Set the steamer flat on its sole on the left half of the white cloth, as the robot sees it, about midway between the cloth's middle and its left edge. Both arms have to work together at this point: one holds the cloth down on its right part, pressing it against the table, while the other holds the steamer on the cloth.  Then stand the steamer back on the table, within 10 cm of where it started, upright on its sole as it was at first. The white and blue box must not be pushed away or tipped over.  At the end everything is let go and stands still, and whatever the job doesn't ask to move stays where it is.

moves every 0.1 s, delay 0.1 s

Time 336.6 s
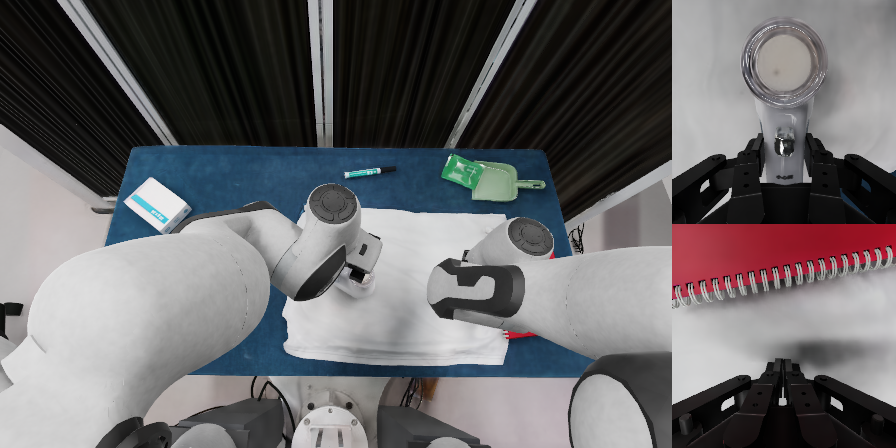C568 R577718300501600500492500400001e564562239 L501704309500600501458501409033e452561241

R500509505 L501505498
R500509505 L501505498
R500509505 L501505498
R500509505 L501505498
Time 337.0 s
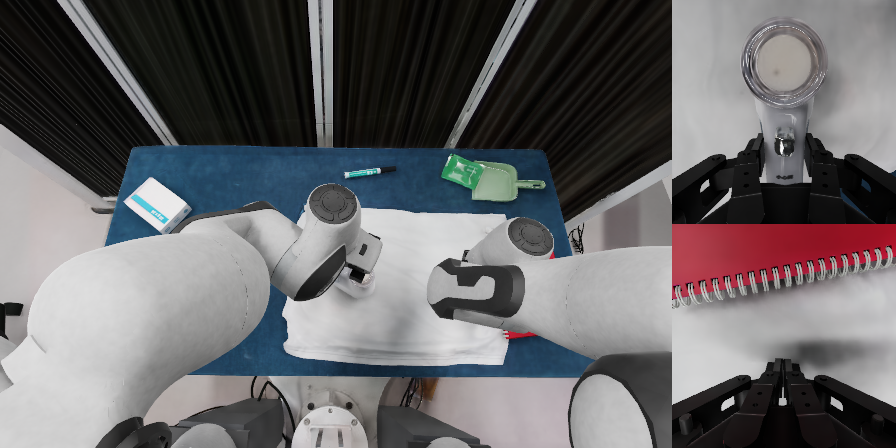C568 R577718300501600500492500400001e564562239 L501704309500600501458501409033e452561241

R500509505 L501505498
R500509505 L501505498
R500509505 L501505498
R500509505 L501505498
R500509505 L501505498
R500509505 L501505498
R500509505 L501505498
R500509505 L501505498
R500509505 L501505498
R500509505 L501505498
R500509505 L501505498
R500509505 L501505498
R500509505 L501505498
R500509505 L501505498
R500509505 L501505498
R500509505 L501500498
R500509505 L501494498
R500509505 L499482498
R500509505 L497469498
R500509505 L484462498
R500509505 L470455496
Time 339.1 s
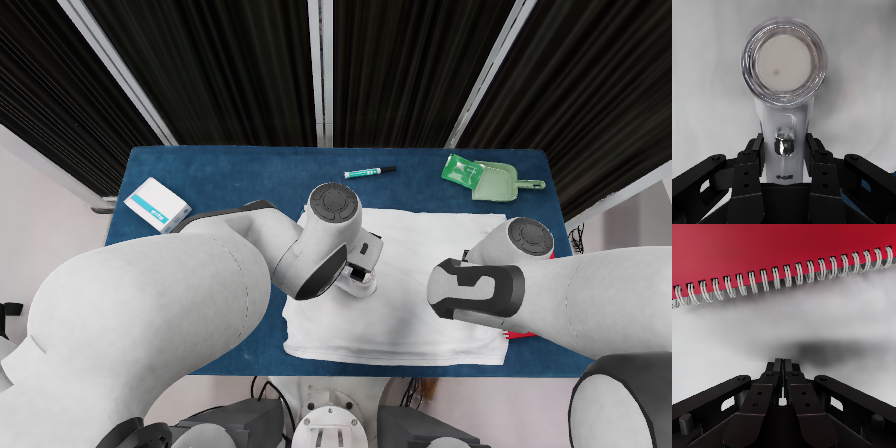C568 R577718300501600500492500400001e564562239 L501703309500600501458501409033e451561240

R500509505 L464455494
R500503505 L452460492
R500498505 L443468488
R500492505 L437476484
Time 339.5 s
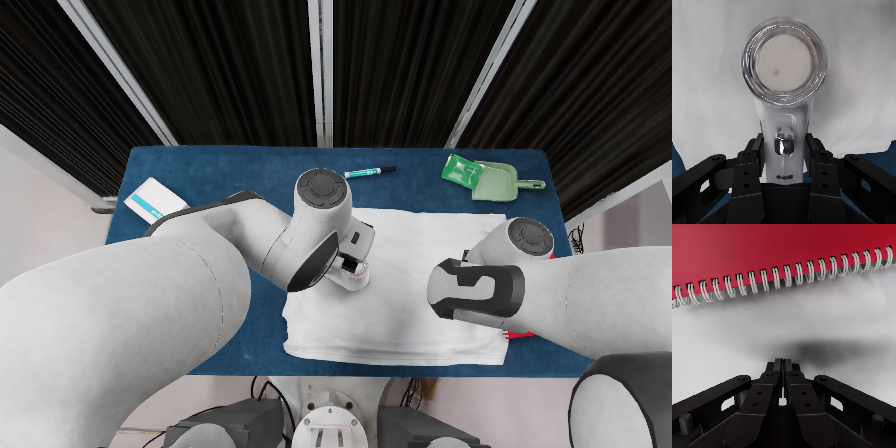C568 R577718300501600500492500400001e564562239 L497698312500600501459501409033e449559237

R500491504 L448480482
R500481504 L449481482
R500472502 L450481483
R500463499 L447481484
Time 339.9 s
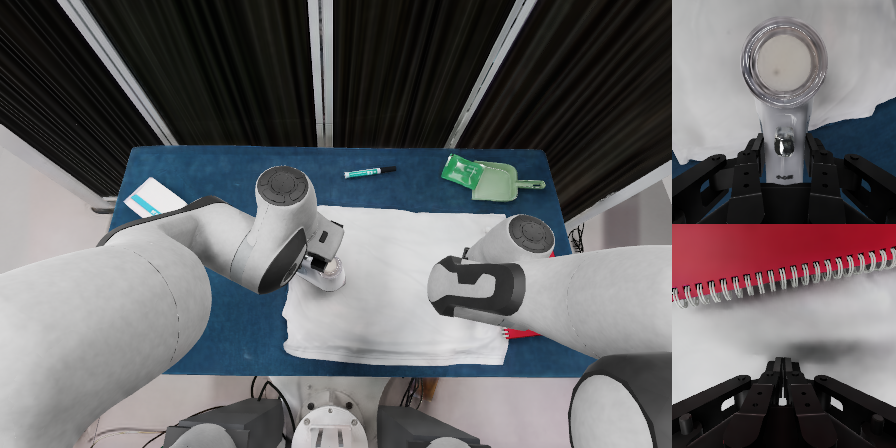C568 R577717302501600501492501400001e564562238 L481696311499600500460499409033e444557232

R500465498 L455480485
R501462496 L454480485
R501462494 L453480484
R502460492 L449481484501502498490
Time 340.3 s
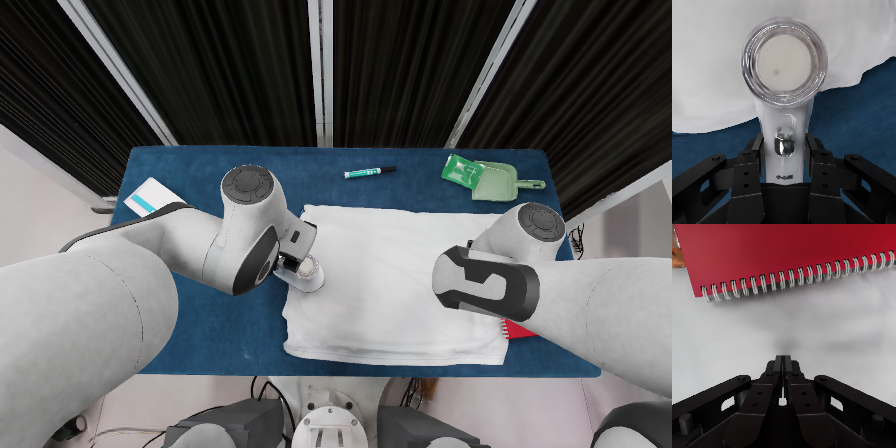C568 R576709304499600501492501400001e563559231 L469696311498600499460498409033e441556230

R503467491 L457482484501502498490
R504470491 L456482484501502498490
R505474490 L454482484501502498490
R505476489 L450482484502503498490
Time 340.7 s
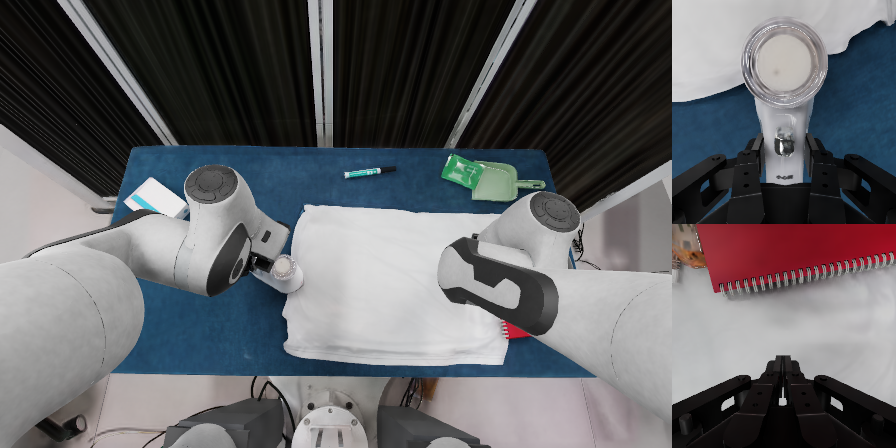C568 R576701304498600501492501400001e562556224 L457696311498600498460498408033e438555227

R505480489 L458483485502503498490
R505485490 L457483484502503498490
R506489490 L456483484502503498490
R506492490 L452483484502503499490
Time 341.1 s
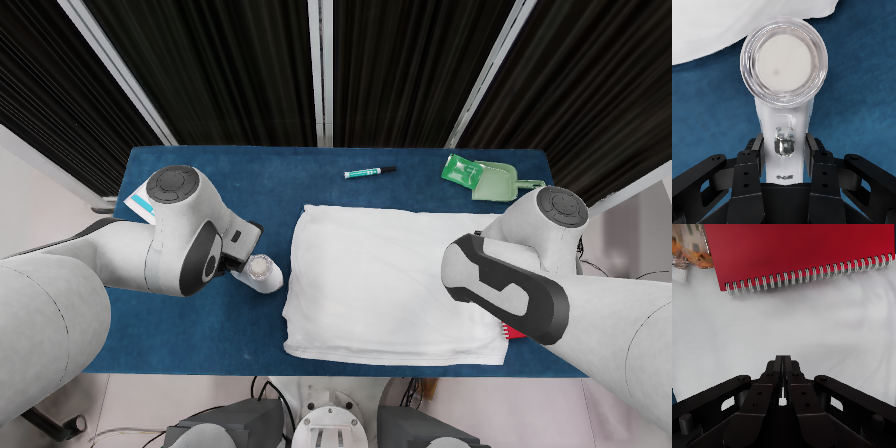C568 R575697304498600501493501400001e562555220 L444696311499600498461498408033e435555226

R506493489 L462483484502503499490
R506493489 L461486483502503499490
R505493491 L460488483502503498490
R502494494 L466489483501504498490
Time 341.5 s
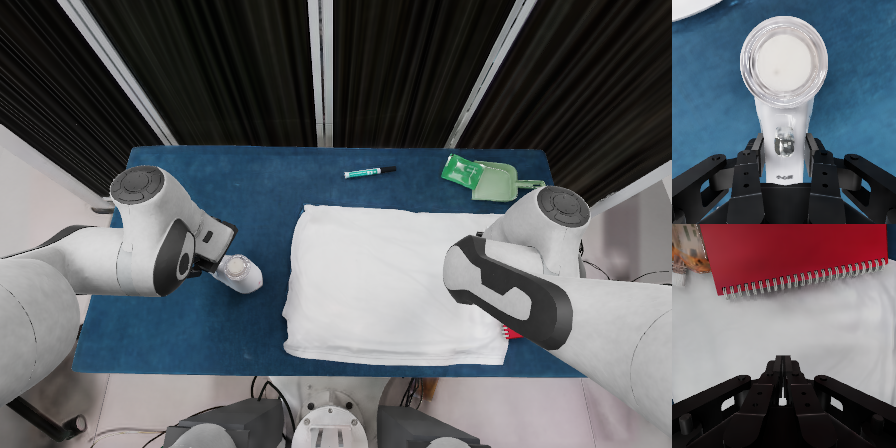C568 R576697303499600500492500400001e562555219 L433696310499600499461498408033e433555225

R500496496 L470497484501503498490
R499499498 L476503485501503499490
L485503486501503499490
R500502501 L490507487501504499490
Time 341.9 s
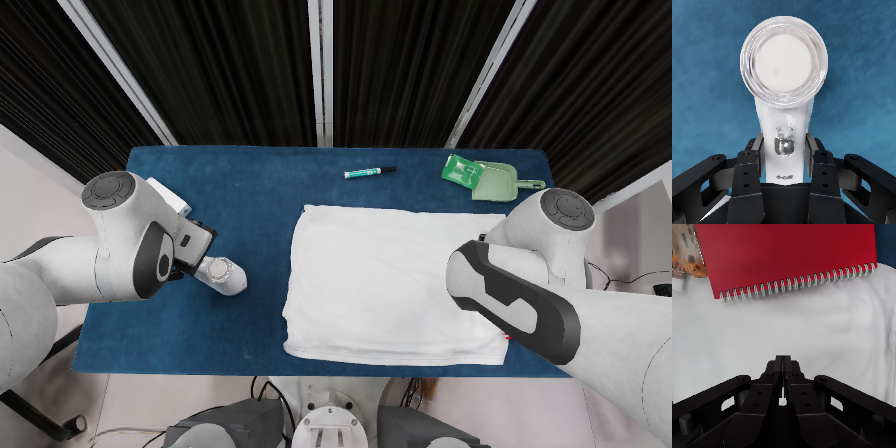C568 R577695301500600500492500400001e562554216 L424697309499600500461499408033e431555226

R500502502 L492509489500504499490
R500502503 L494510490500503499490
R500502503 L494510490500503498490
R500502503 L495506490500503498490
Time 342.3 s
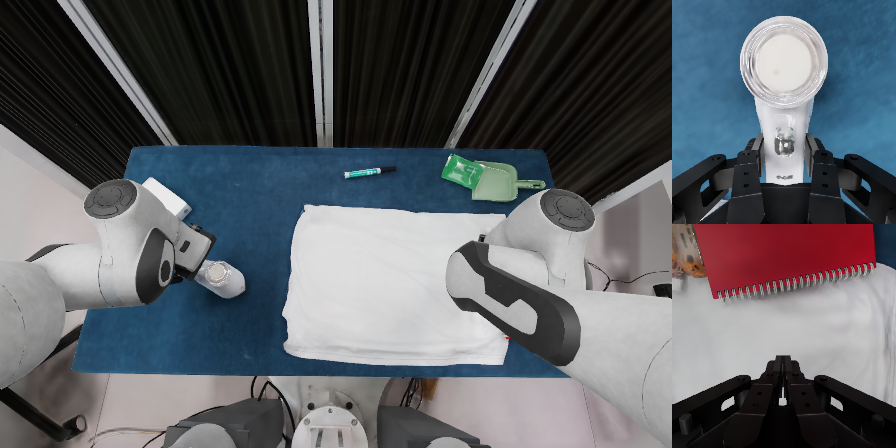C568 R577695301500600500492500400001e562554216 L423701309498600500460499408033e432556229

R500502503 L496504490500502498490
R500502503 L497502491500502498490
R500502503 L498502491500502497490
R500502503 L498502491500502497490
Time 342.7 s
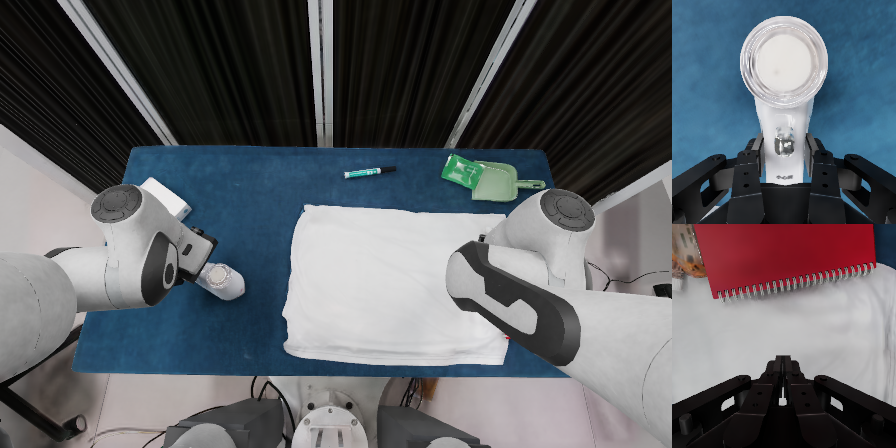C568 R577695301500600500492500400001e562554216 L422704308498600500460499408033e432556232

R500502503 L499503491500502497490
R500502503 L499504491500502497490
R500502502 L499504491
R500502502 L499503490
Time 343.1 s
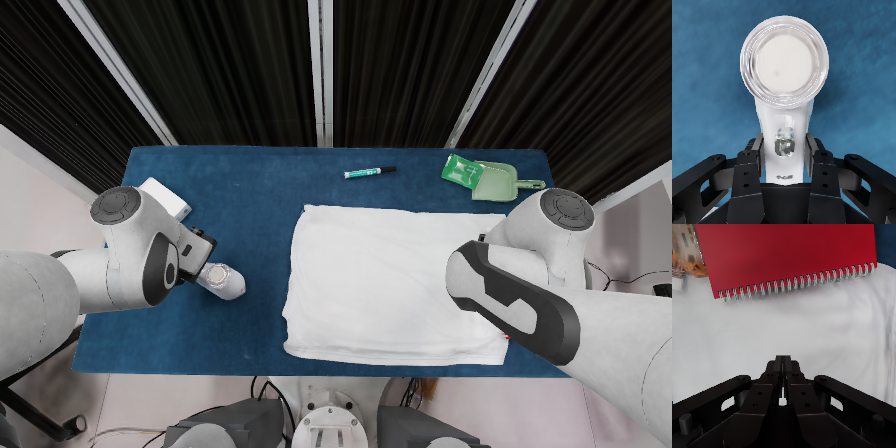C568 R577695301500600500492500400001e562554216 L422705309498600500459500409033e432557233

L499503490
L499503490
L499503490
L499503490
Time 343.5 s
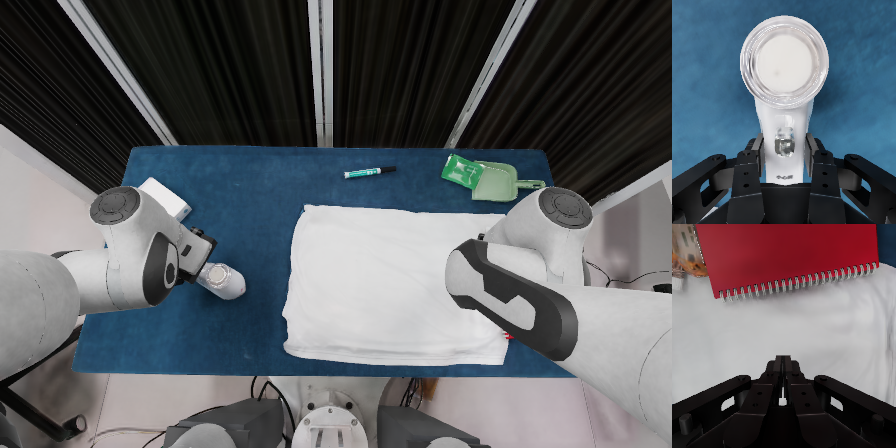C568 R577696302500600500492500400001e562555217 L422705309499600500459500409033e432557233

L499503490
L499503490
L499503490
L499503490
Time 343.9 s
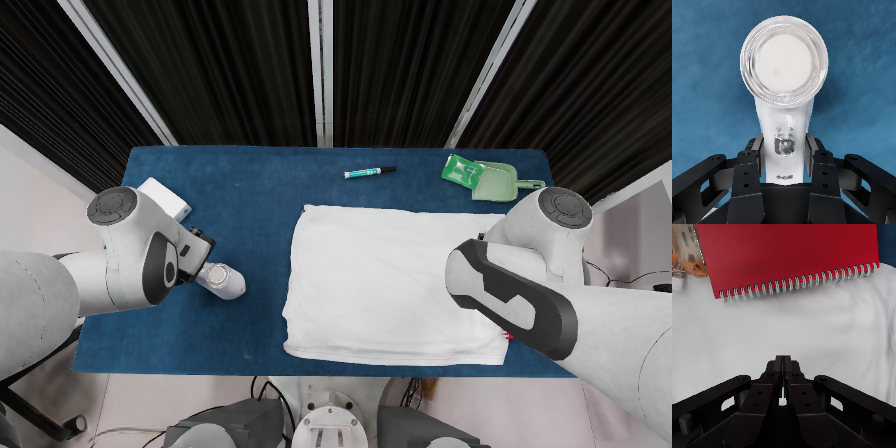C568 R577696302500600500492500400001e562555217 L422705309500600501459500409033e432557233

L499503490
L499503490
L499503490
R500499499500500500540 L499503490499501500540
R500499499500500500540 L499503490499501500540
R500499499500500500540 L499503490499501500540
R500499499500500500540 L499502490499501500540
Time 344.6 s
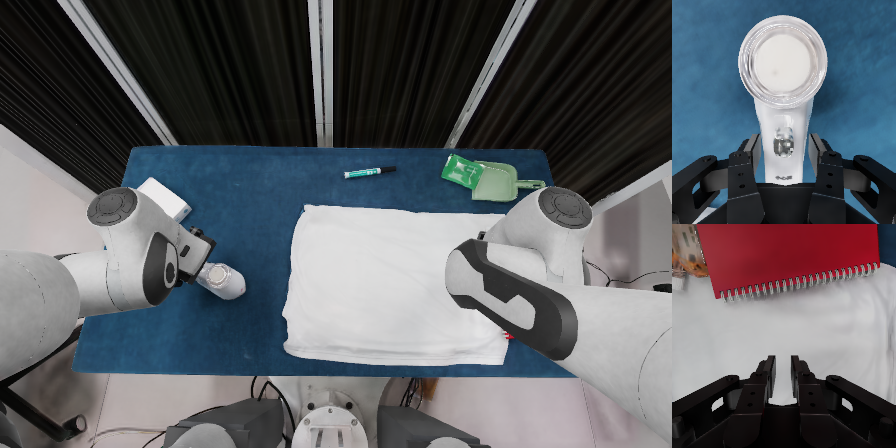C568 R577695302500600500492500400021e562555217 L422706308500600501459500409050e432557234

R500499499500500500540 L500500493499501500529
R500499499500500500540 L500498497500502500516
R500499499500500500533 L500497500
R500499499500500500521 L500496500
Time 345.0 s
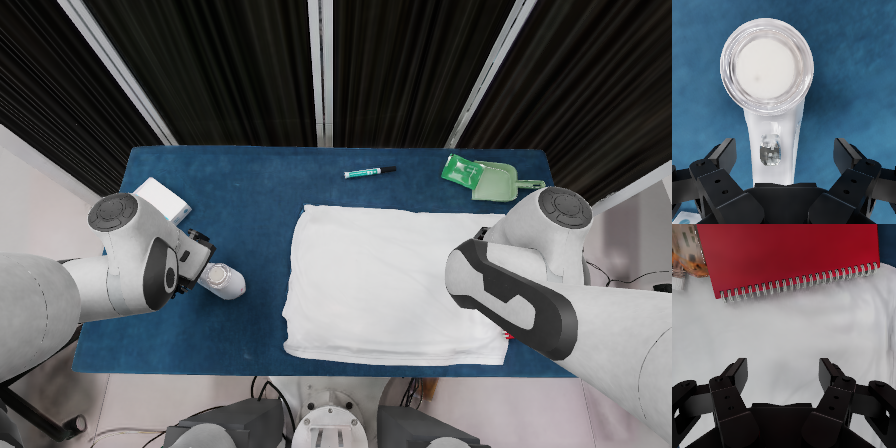C568 R577695302500600500492500400070e562555217 L421707306500600499459499409085e432557234

R500499499500500500509 L500496500
L500496500
L500496500
L500496500
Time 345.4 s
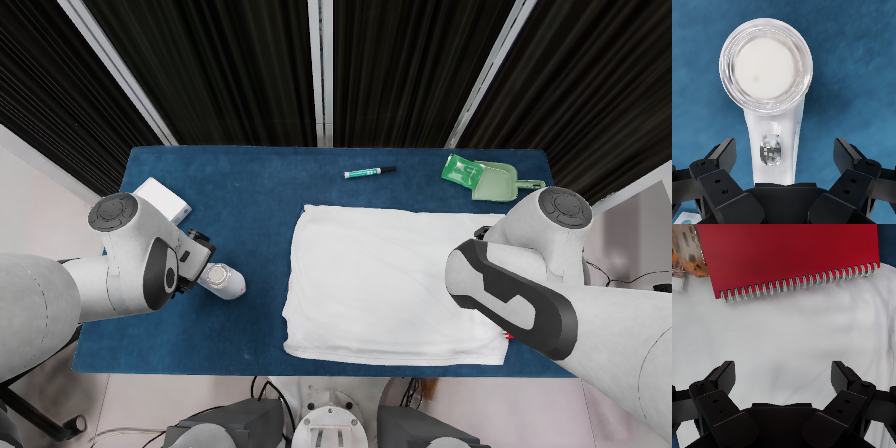C568 R577695302500600500492500400084e562555217 L421707306500600500458499409085e432557234

L501496500
L501496500
L501497499
L501498498
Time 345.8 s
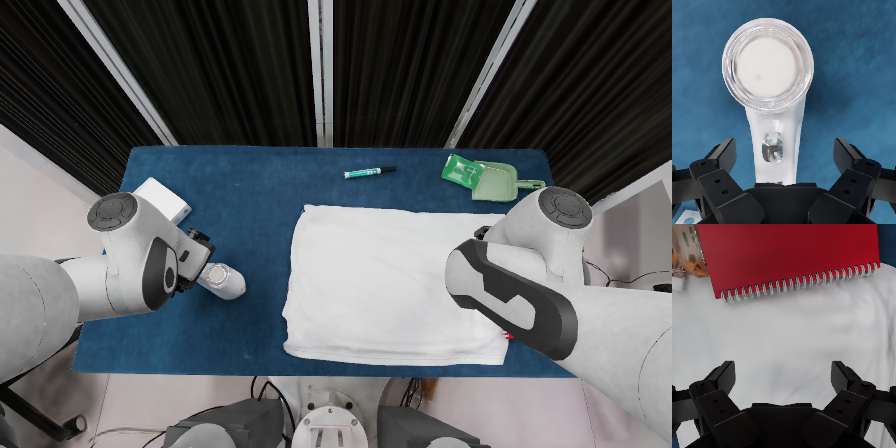C568 R577695302500600500492500400084e562555217 L421706307500600500458500409085e432557233

L501493497
L500486497
L500472497
L500460498
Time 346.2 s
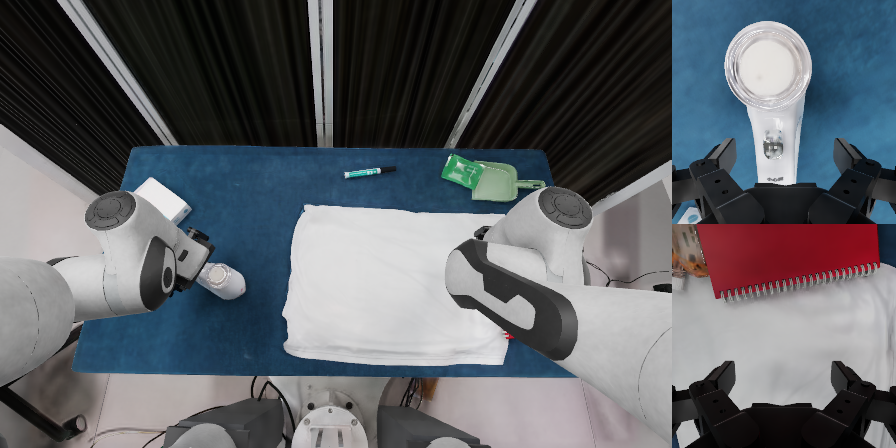C568 R577695302500600500492500400084e562555217 L421704307500600500456500410085e431556230

L501460499
L501460500500497499500
L501466500500497499500
L501472500499497500500
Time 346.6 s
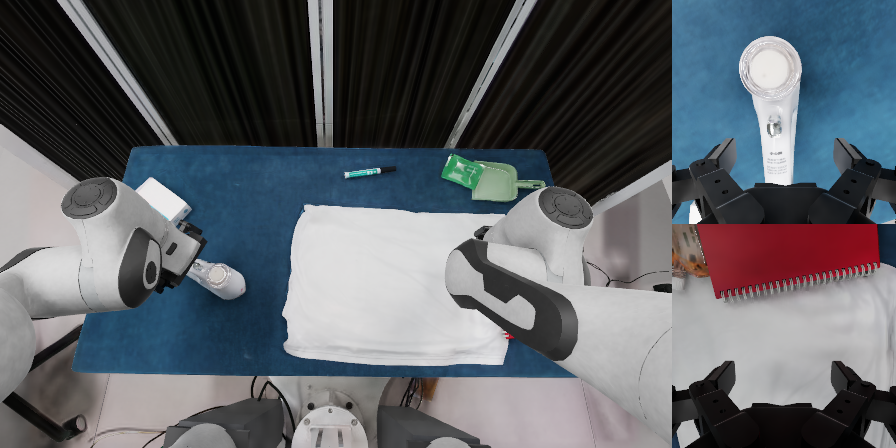C568 R577695302500600500492500400084e562555217 L421693306500600500456501410085e430554219

L501478500499497500500
L501482501499497501500
L501487502499497501500
L501489503499497501500
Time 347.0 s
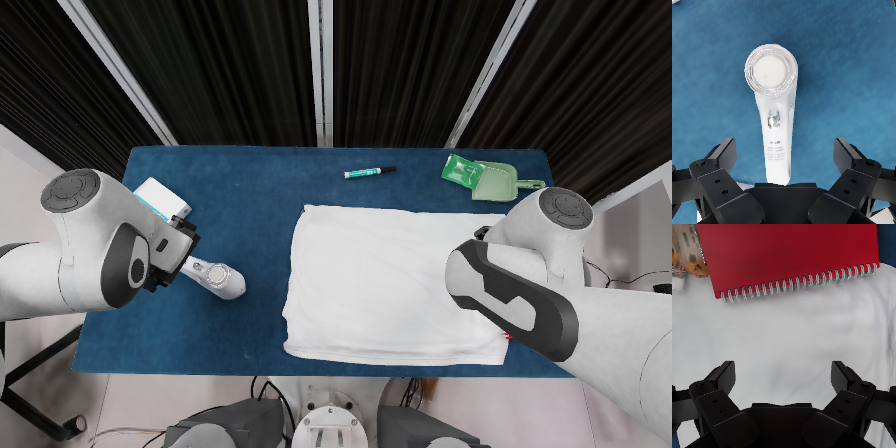C568 R577695302500600500492500400084e562555217 L421686305501600501456501410085e430553211

L501490504499497500500
L501489504
L501489504
L501488504
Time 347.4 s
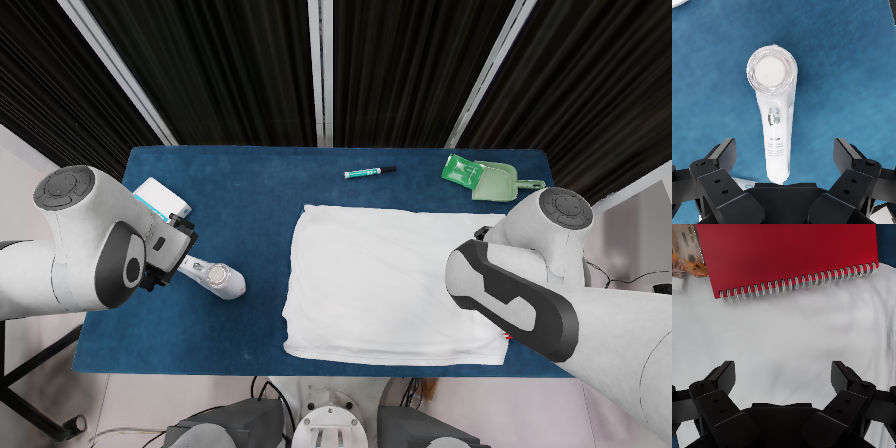C568 R577695301500600500492500400084e562555216 L421683305501600501456501410085e430553209

L501491504
L501494504
L501496504
L501498503
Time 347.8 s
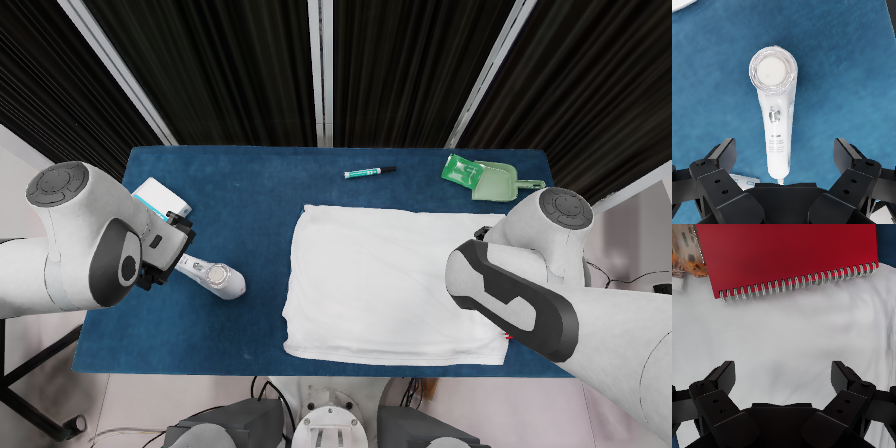C568 R577695301500600500492500400084e562555216 L421681305501600501456502410085e429554207

L501498503
L501498504
L501499504
L500501503
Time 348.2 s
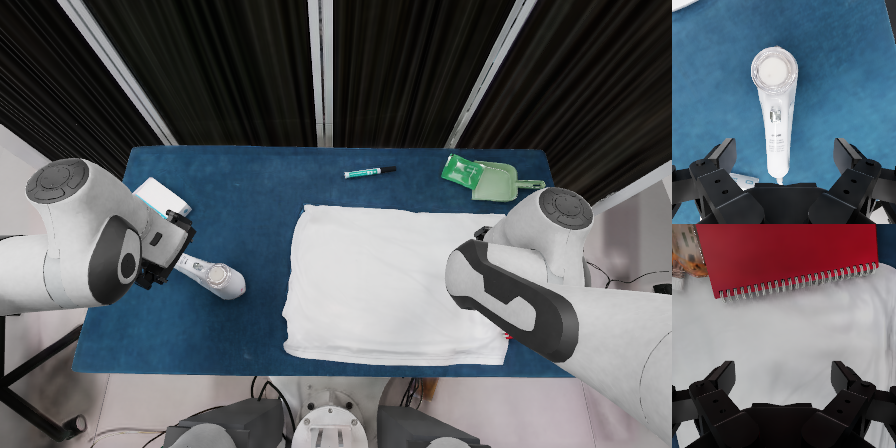C568 R577695301500600500492500400084e562555216 L421681306501600501458501409085e430554207

L500502501
L500503501
L500503501
L500503501
L500503501
L500503501
L500503501
L500503501
